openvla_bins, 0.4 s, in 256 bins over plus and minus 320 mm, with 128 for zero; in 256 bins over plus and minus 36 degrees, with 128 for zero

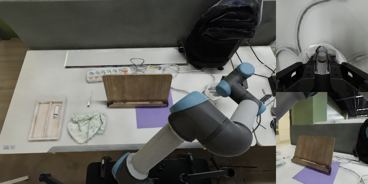R 543 -17 1039, 7 32 94, -5 95 -32, 20. Camera 1021, 0 -41 -91

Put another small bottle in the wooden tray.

128 128 128 128 129 128 60
